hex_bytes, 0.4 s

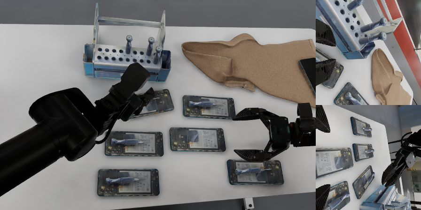R 326 815 274, -93 36 4, 9 11 99, 94. L 87 799 402, 46 61 64, 77 8 -63, 26. Camera 889, 14 91 39, 99 -15 0

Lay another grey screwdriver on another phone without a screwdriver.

78A8268AD85070872E01488C5BD76E9B38D166DB95
